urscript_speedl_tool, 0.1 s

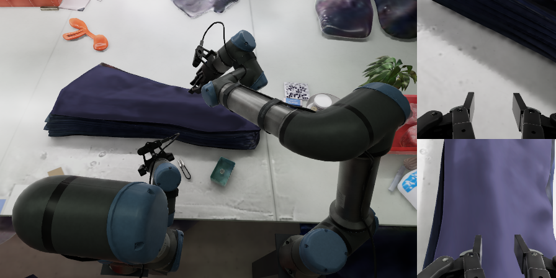R -56 790 712, -60 80 7, 12 0 99, 37. L -208 924 445, -34 76 55, 86 0 52, 44. Camera 1009, 1 86 51, 100 -1 0

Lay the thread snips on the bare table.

speedl(in_tool([-0.011, 0.016, -0.017, 0.00, 0.00, 0.00]), a=5) # right
rq_move(144) # right
speedl(in_tool([0.000, 0.000, 0.000, 0.00, 0.00, 0.00]), a=5) # left
rq_move(127) # left
